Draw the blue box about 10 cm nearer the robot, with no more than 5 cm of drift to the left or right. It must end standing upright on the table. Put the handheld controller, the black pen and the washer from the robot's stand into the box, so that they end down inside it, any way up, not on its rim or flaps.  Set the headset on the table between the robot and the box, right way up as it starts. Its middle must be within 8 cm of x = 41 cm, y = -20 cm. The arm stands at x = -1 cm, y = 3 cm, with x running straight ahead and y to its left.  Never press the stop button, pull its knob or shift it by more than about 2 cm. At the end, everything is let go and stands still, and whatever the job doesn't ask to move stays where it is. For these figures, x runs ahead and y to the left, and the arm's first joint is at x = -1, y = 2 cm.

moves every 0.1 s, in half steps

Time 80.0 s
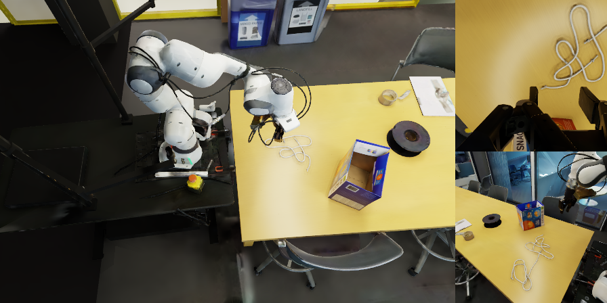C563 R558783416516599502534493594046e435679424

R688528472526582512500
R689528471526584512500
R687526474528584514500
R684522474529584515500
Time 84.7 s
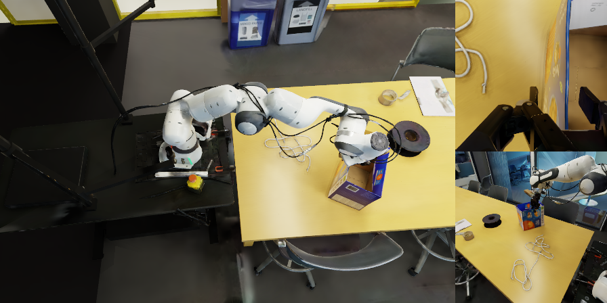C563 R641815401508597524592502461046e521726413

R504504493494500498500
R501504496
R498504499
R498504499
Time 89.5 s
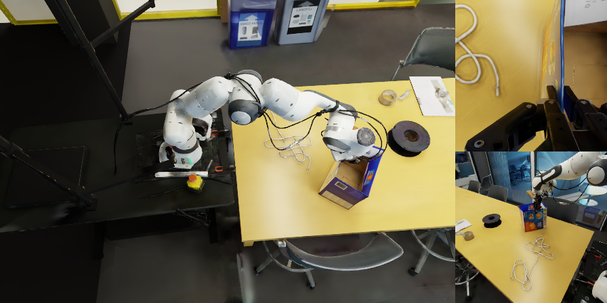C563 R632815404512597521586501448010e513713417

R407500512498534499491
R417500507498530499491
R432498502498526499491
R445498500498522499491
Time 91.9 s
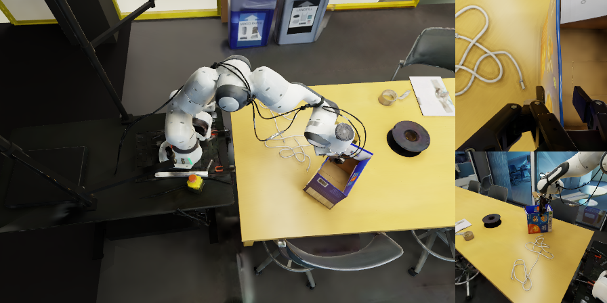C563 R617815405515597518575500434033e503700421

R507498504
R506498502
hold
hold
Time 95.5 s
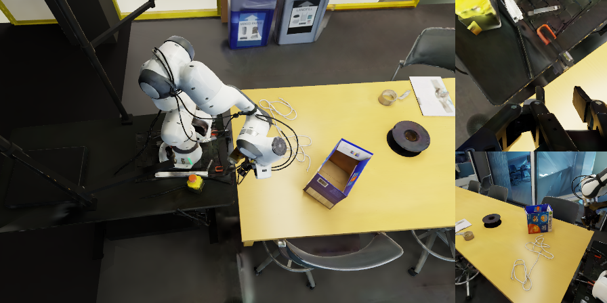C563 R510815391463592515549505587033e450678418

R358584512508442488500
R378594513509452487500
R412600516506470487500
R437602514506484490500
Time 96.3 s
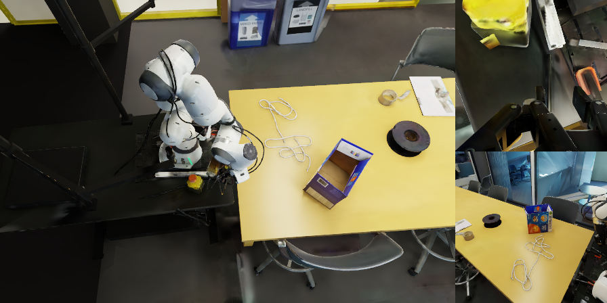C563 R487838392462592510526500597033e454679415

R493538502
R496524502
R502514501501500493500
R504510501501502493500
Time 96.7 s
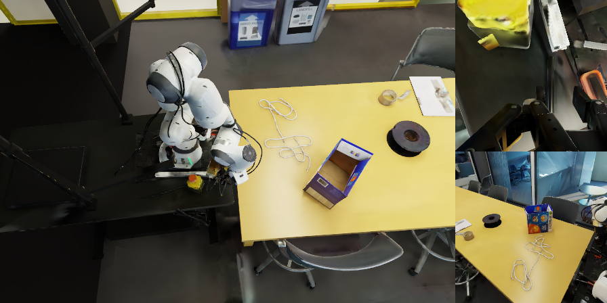C563 R486841392461592510525500597033e459679414

R504508501501502493500
R504508501501502493500
R502506504
R499506507
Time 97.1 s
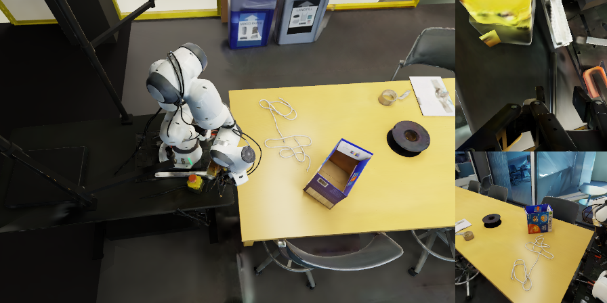C563 R487842391464593510525500597033e459680413

R499504510
R501502508
R502500507
R502498504
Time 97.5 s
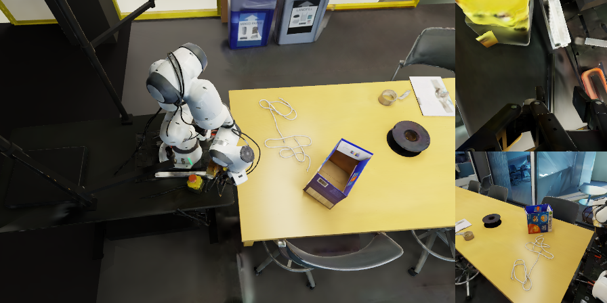C563 R487842392464593510525499597033e459680413

hold
hold
hold
R499504502499500502491
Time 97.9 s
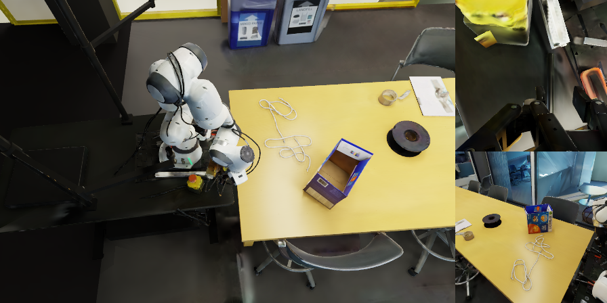C563 R487842392464593510525499597032e459680413

R496510502500500503491
R494512500500500503492
R492518501
R490520499
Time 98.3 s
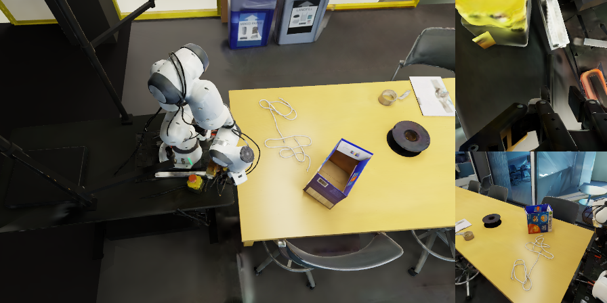C563 R486843392464593511526499597024e460680413

R490520499499500504500
R490520499
R492522501
R493520499499500504500
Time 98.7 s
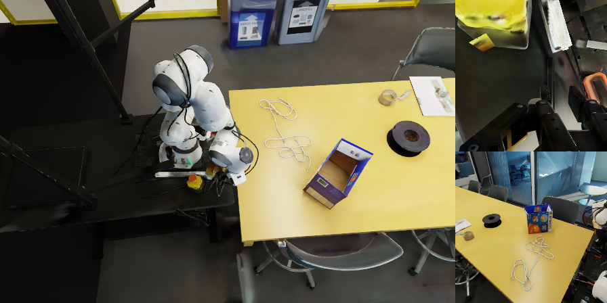C563 R485846392463592510526499597024e463681412

R493522499
R493522499
R496522499499500504500
R497522497
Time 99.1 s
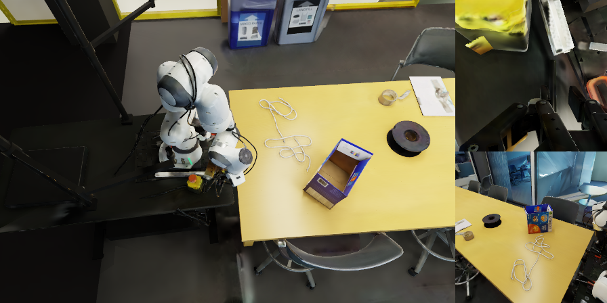C563 R484848393462592511526500596024e468682411

R500522497
R501520496
R504522495
R504522495
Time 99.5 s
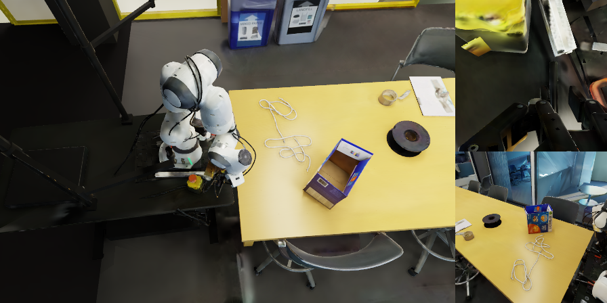C563 R483851393462592511527500596024e471683411

R505520497
R505518497
R507516498
R507514498
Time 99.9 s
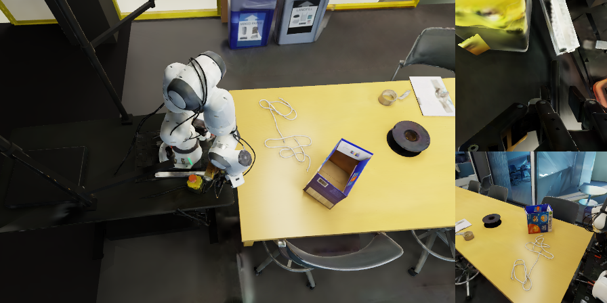C563 R483852393462592511527500596024e474684410

R507512498
R505512497
R505512497
R507512498
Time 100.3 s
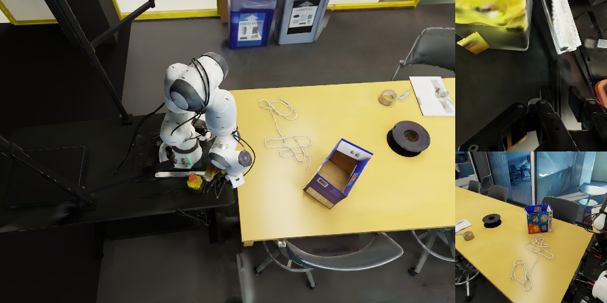C563 R483853393461592510527500596024e476685410

R506512500
R506510500
R504510498
R506508500
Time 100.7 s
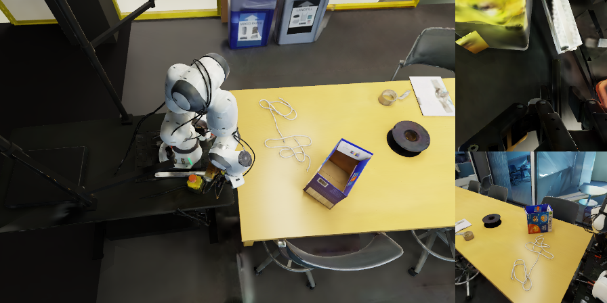C563 R483854393461592510527501596024e477685410

R507508498
R507508498
R507508498
R504508498
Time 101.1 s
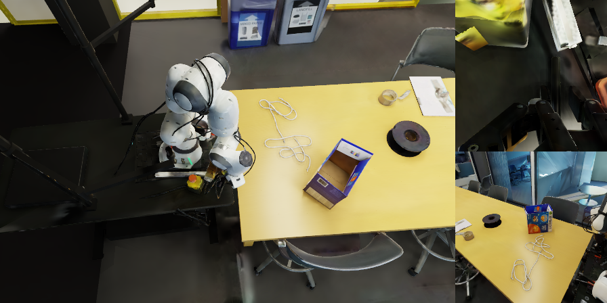C563 R484855393461592510526501597024e478686409

R501508498
R500506497
R497504497
R498502499
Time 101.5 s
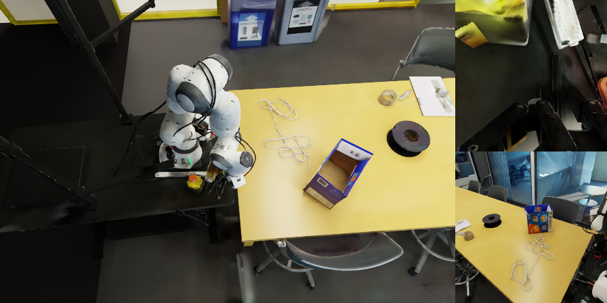C563 R484855393460591510525500597024e480686409

R500500500
hold
R500498500
R500496500
R500494500
R499492502
R499490502
R499488502
R499486502
R499484502
R499484502
R499482502500500500477
R499480502500500500477
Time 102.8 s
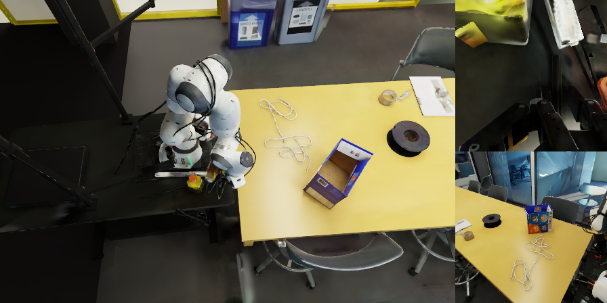C563 R484855393461591510525500597016e480686409

R499480502500500500479
R496482502500500500490
R495482503500500500492
R493482502500500500492
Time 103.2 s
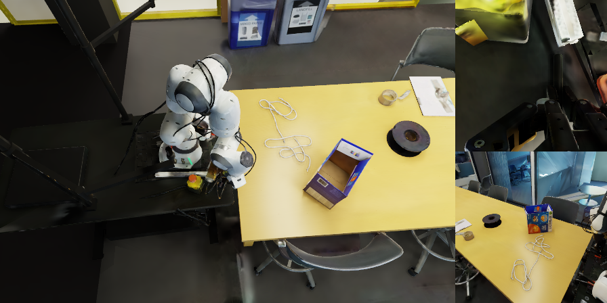C563 R484855392461592510525500597009e479686409

R492484503500500503492
R492486503
R496492505
R497496503
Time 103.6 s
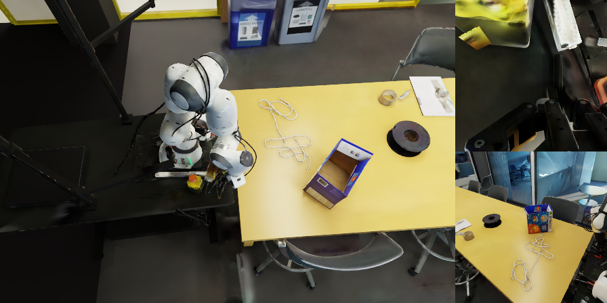C563 R484853393461591510525500597009e476685410

hold
hold
hold
hold
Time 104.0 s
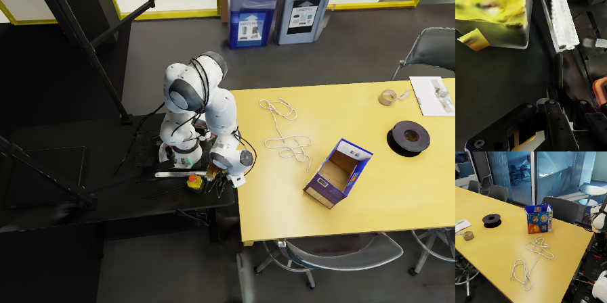C563 R484852393461591510525500597009e475684410

hold
hold
hold
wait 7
R500486500
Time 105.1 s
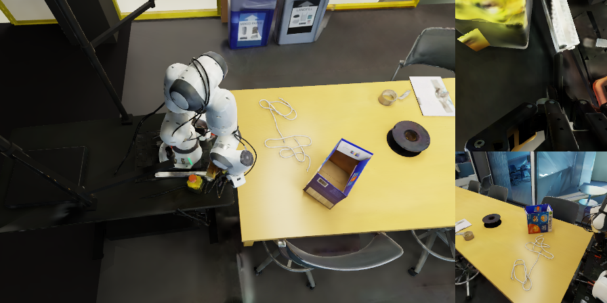C563 R484853393460591510525500597009e476684410

R500468500
R503434500
R506402502
R516374506
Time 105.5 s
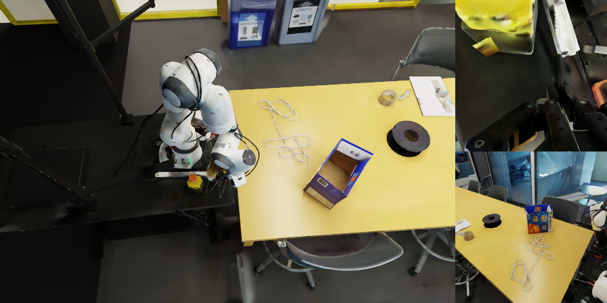C563 R483848391457590509525502597009e470682411

R529358509501502490492
R559354509500502487492
R580358508500502487492
R613368510501500490492
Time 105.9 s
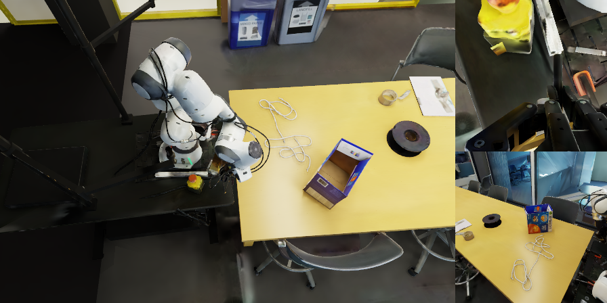C563 R490827391458590510525501597009e446678417

R639380514501500493492
R656392516
R664402515
R671416516503508500492
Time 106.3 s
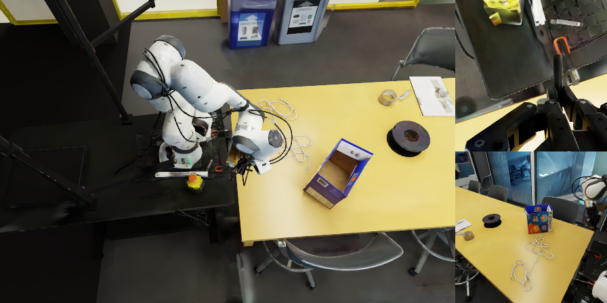C563 R508813391462592509525501597009e443678418

R675428514504514501492
R681442517504536501492
R686450518506554500492
R691462520505566497492
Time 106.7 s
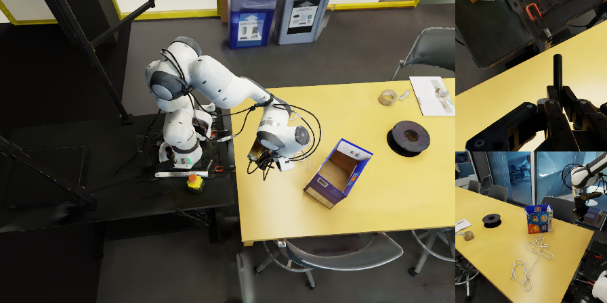C563 R532802393465593514539501592009e458679418

R694468520505570497492
R694472523507570495492
R697474526507572495492
R699476527507572495492
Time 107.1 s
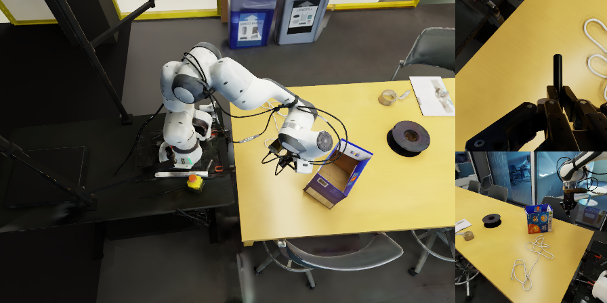C563 R563798395478594527573498568009e476684417

R699478527507572495492
R699482527507562495492
R702486527507554495492
R702494527507544495492
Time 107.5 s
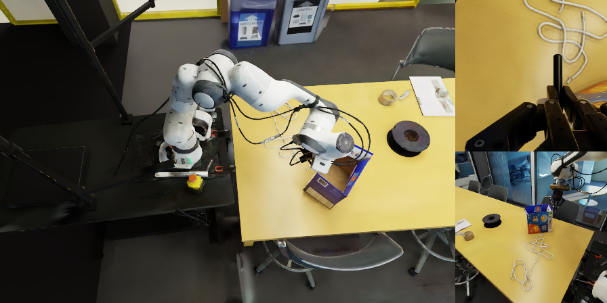C563 R586796397489594532590496543009e488689416

R702500527507538495492
R690504525507534495492
R682504522507530495492
R663502519508526497492
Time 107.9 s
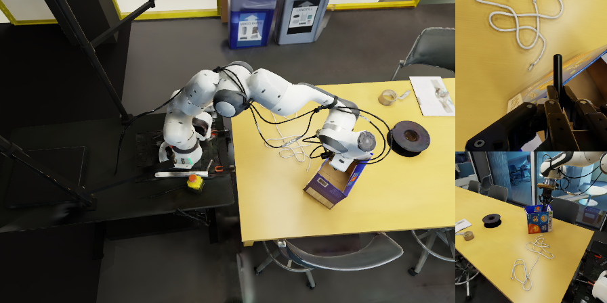C563 R614798400498594533597494524009e505703415

R647498516510522495492
R626496514510520495492
R609492512510516495492
R584490510510512495492
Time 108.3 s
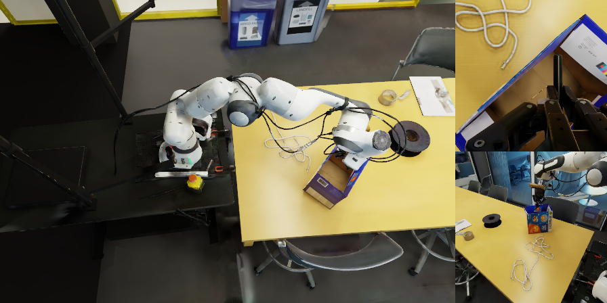C563 R630800401501595532599494514009e515715414

R569486509511510494492
R547484509511506494492
R532480509511504494492
R522478508511502496492
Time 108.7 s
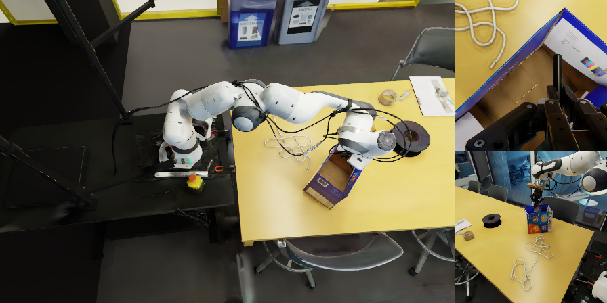C563 R635801401502595532599494511009e518721413

R516476512511502496492
R515478510511500496492
R514480512511500494492
R510484506510500495492
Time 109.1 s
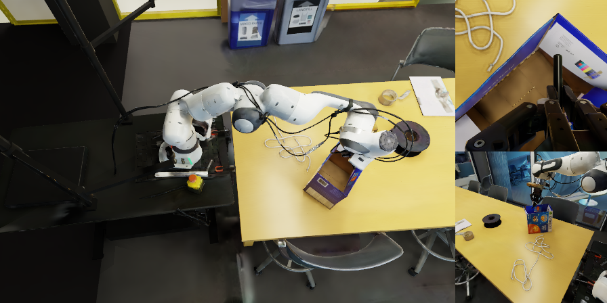C563 R636799402504594535599492511009e519722412

R505490504505500497492
R503494503
hold
R499502504
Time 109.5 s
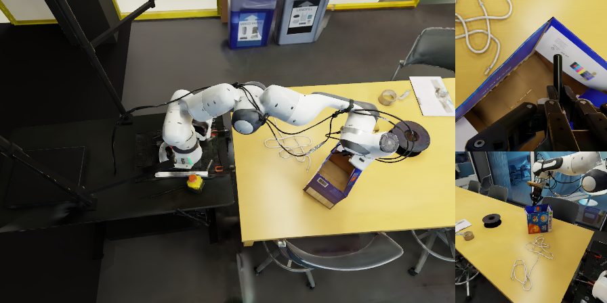C563 R637798402505593536599491510009e519723411

hold
hold
hold
hold
hold
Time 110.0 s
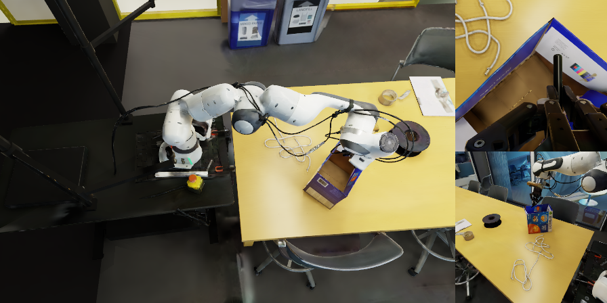C563 R637798403504593537599491510009e519723411

R498516499
R497532500500498500492
R497560503502496501492
R499584504503494500492
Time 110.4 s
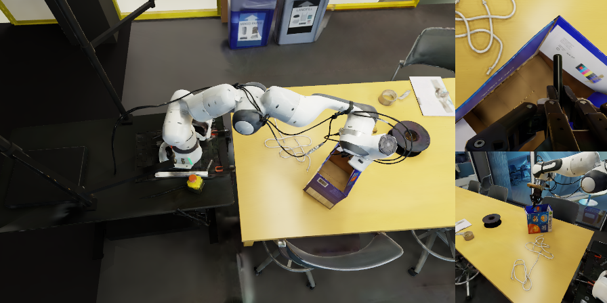C563 R636802403502593537599492513009e520724411

R502606507504494498492
R505618507503494497492
R506620505503494497492
R506618505503492497492
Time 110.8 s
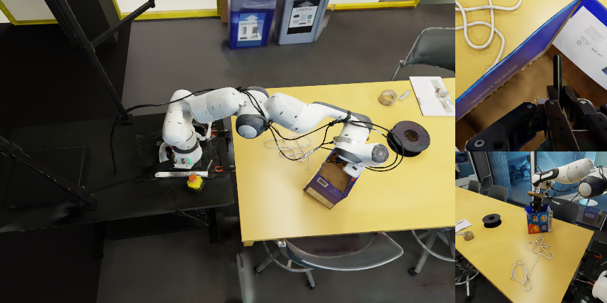C563 R635820405499592539598494517009e522731411

R507606504504494495492
R509594502504494495492
R513578500502498494492
R514564502
